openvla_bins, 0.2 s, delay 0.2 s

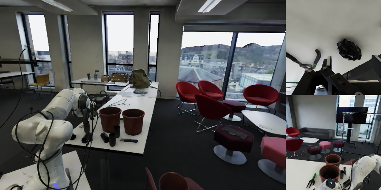R -583 247 1591, -8 62 78, -95 18 -24, 72. Camera 735, 3 -96 -28

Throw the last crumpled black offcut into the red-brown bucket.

128 131 131 128 128 128 211
